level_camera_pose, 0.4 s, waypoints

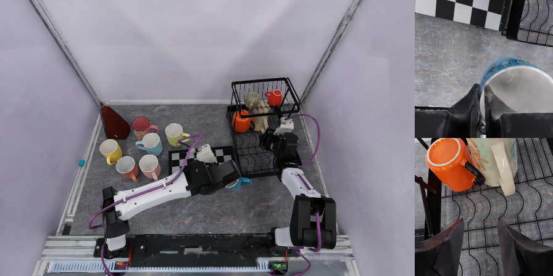R 262 831 527, -11 34 93, 97 22 4, 42. L 43 774 301, 13 81 58, 90 -34 28, 7. Camera 981, 0 85 53, 100 0 0
R566708382489534593597522504042 L511693325513581558590466528007

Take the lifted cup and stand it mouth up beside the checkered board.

R572713390484513598599502516042 L508706324489586550596496528000
